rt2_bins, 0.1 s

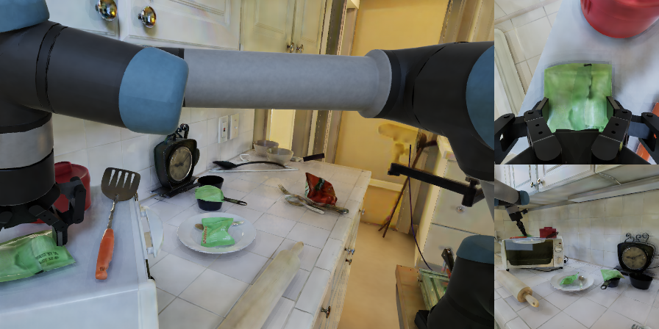R 762 182 222, 23 -26 -94, -74 -67 0, 65. Camera 496 523 461, -2 -95 -31, -100 0 6

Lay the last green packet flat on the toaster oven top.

0 128 128 128 128 128 128 0
